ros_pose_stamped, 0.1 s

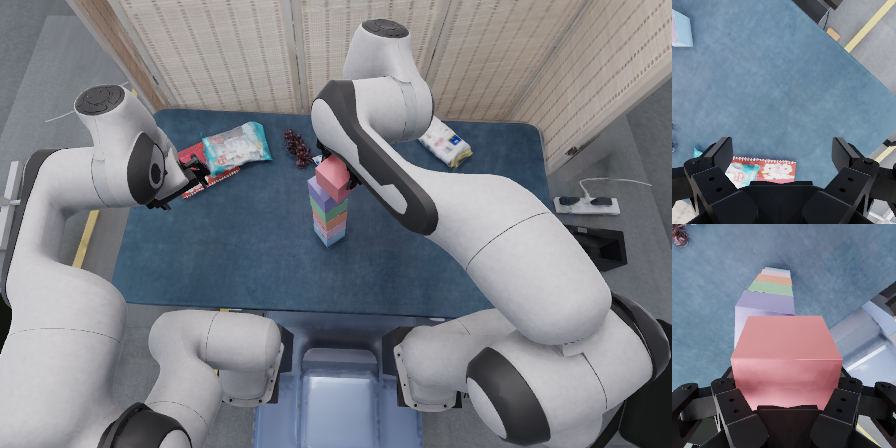R 347 13 419, -20 19 -96, -69 -73 0, 65. L 311 360 365, 1 0 -100, -61 79 0, 85. Camera -39 12 1123, 36 0 -93, 3 -100 0
right_pose: {position: {x: 0.3469, y: 0.0128, z: 0.4187}, orientation: {x: -0.920, y: 0.367, z: 0.128, w: 0.052}}
right_gripper: {position: 0.0655}
left_pose: {position: {x: 0.3111, y: 0.3596, z: 0.3651}, orientation: {x: -0.322, y: 0.947, z: 0.000, w: 0.003}}
left_gripper: {position: 0.0850}

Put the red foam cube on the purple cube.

right_pose: {position: {x: 0.3525, y: 0.0237, z: 0.4178}, orientation: {x: -0.909, y: 0.395, z: 0.123, w: 0.053}}
right_gripper: {position: 0.0252}
left_pose: {position: {x: 0.3112, y: 0.3595, z: 0.3650}, orientation: {x: -0.321, y: 0.947, z: 0.001, w: 0.003}}
